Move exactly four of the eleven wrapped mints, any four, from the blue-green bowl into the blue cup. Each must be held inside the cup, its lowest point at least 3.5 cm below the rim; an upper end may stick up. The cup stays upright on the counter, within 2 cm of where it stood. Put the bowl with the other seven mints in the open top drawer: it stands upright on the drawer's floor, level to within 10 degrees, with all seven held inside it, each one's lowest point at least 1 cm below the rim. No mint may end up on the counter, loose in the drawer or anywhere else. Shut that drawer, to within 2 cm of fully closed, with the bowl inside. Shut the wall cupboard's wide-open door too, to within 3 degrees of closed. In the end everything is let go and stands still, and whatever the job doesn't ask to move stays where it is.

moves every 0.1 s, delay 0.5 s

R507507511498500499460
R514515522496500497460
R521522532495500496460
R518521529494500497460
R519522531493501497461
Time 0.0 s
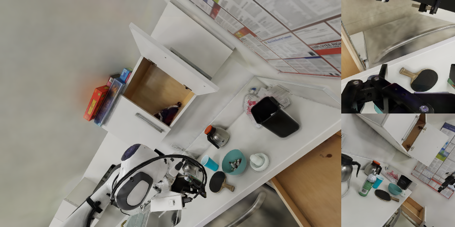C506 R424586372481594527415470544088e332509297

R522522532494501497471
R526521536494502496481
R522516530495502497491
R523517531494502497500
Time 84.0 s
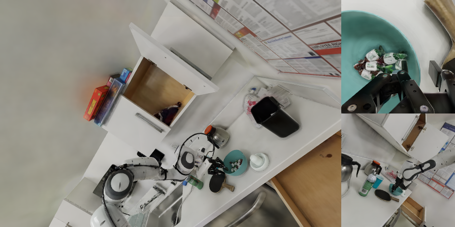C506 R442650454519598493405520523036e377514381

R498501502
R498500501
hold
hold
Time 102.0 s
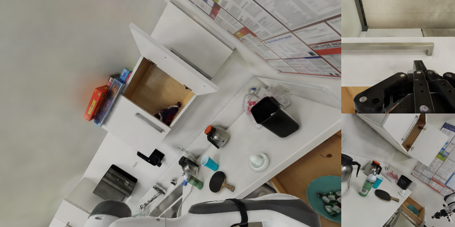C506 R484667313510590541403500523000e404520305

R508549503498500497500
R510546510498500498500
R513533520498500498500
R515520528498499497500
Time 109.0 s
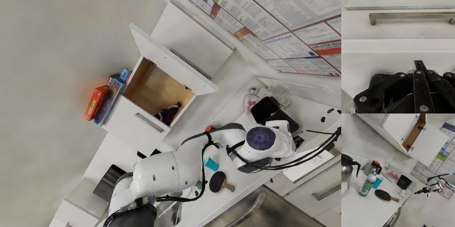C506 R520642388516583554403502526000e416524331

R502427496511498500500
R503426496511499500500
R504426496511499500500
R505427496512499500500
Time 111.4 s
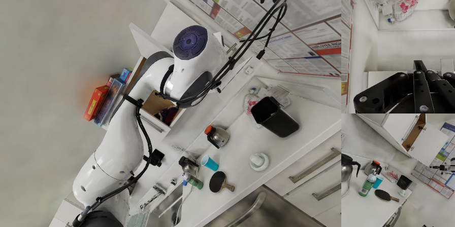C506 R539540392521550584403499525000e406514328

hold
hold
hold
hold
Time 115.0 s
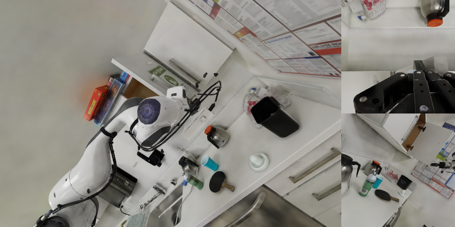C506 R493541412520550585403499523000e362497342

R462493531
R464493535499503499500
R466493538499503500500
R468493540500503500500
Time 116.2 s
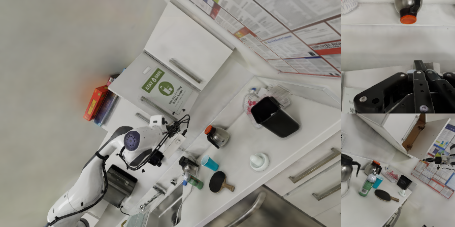C506 R458542437519550585402501521000e332500347

R490484544
R492483549
R494483553503501501500
R496483558503501502500
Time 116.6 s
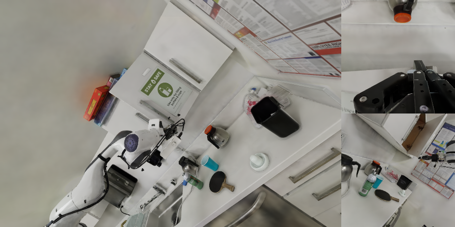C506 R451544448519551584402501522000e329501348

R496483563503500502500
R498482562503500502500
R501482559503500502500
R504481545503500502500
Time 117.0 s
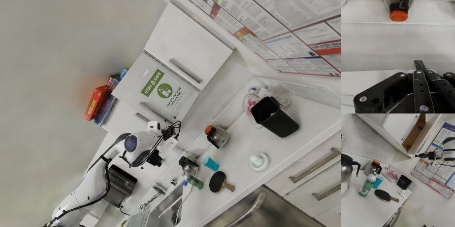C506 R446544457521552583403502523000e329502349

R507480541503500502500
R508480537503500502500
R508479537503500501500
R506479531504500501500
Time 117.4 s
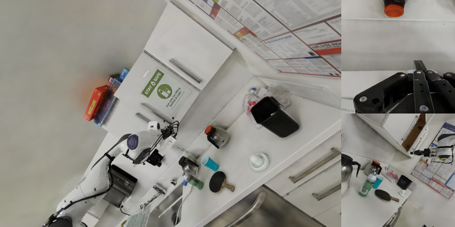C506 R443545471521552583403502524000e334500351

R506479529504501501500
R506478527503501501500
R505478526503501501500
R504478526503501502500
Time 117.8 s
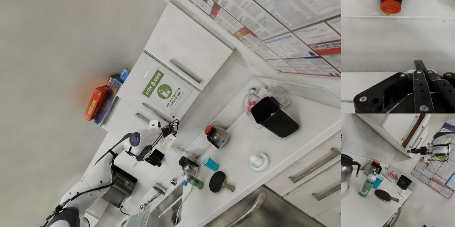C506 R443545479521552583403502523000e341499352

R504478525504501502500
R504478524504501501500
R505477524504500501500
R504477520504500501500
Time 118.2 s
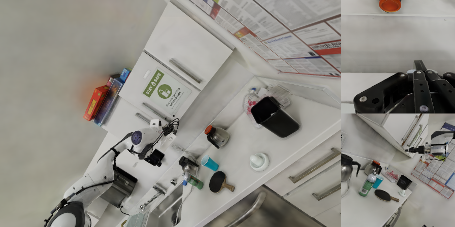C506 R444546484521552583403502523000e346499353

R505476517504501501500
R505477515504501501500
R504477514504501501500
R503477513504501501500
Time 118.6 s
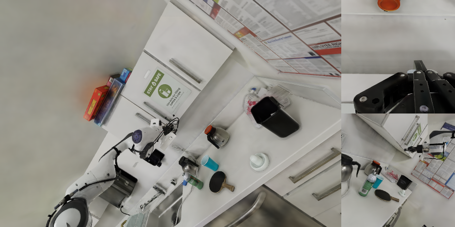C506 R444546487521553582403502523000e350498353

R503477513504501501500
R502480511503501501500
R502487508
R502494504
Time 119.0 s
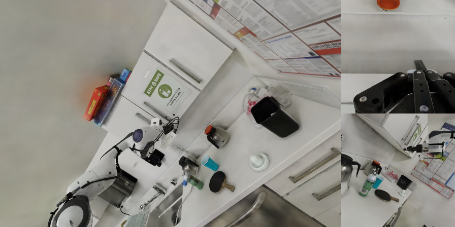C506 R444546488520553583403502523000e352498353

hold
hold
R499502499
R498501499
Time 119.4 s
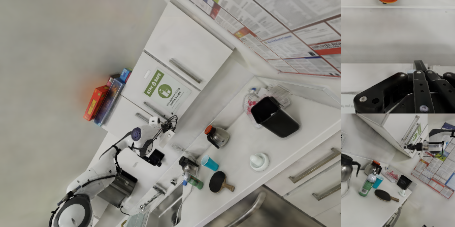C506 R444541491521551584403501523000e354498353

R498501499
R499501498
R499501498
R499501498
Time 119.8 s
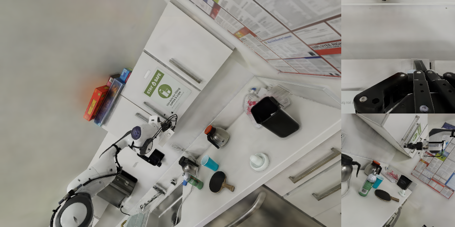C506 R445540492520550584403499524000e355498353

R499501498
R499501498
R496501485
R493501475
R490501468
R489499474
R488498476500498499540
R487499480501497499540
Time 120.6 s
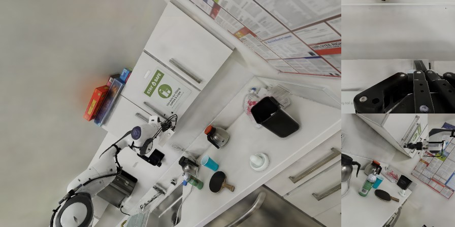C506 R445540492520550584403499524000e355498353

R488500481501497499540
R489501483501497499540
R489501486501497500540
R489500488501496500540
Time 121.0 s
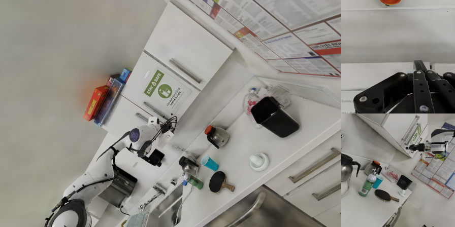C506 R445540485522551583403499526002e347498352

R489500489501496500540
R490499489501496500537
R490499491501496500528
R491499494502496500519
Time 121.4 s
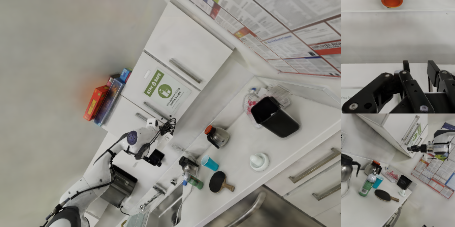C506 R444540480523551583404500527036e341499351

R491500497502496500510
R492500499502496500500
R492500500502496500500
R492499501502496500500
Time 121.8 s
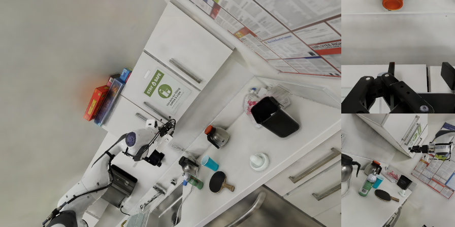C506 R443540476523551583404500527073e338499351

R493499501502496500500
R494499500501496500500
R496500500
hold
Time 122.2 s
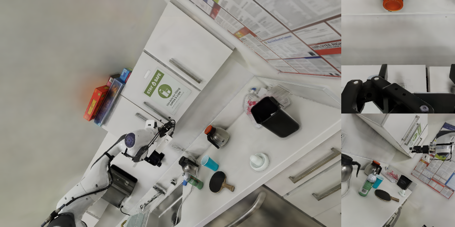C506 R442540475524551583404501527088e336500350

hold
hold
hold
hold
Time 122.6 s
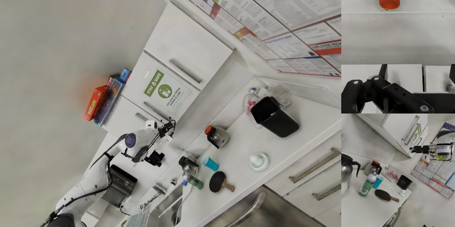C506 R441540475521550584403500525088e336500350

hold
hold
hold
hold
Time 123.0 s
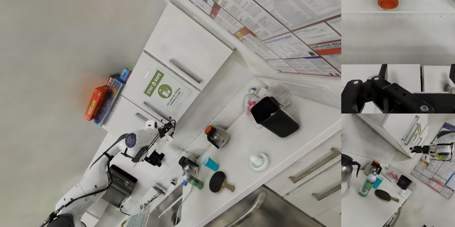C506 R440540475520550584403500523088e336500350

hold
hold
hold
hold
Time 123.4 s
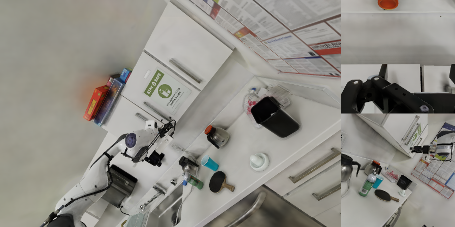C506 R440540475520550584403500523088e336500350

hold
hold
hold
hold
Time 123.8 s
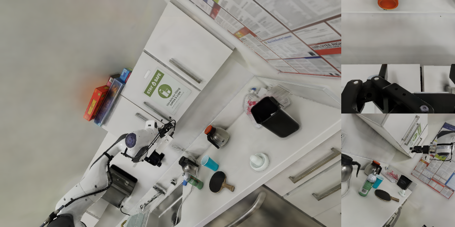C506 R440540475520550584403500523088e336500350

done
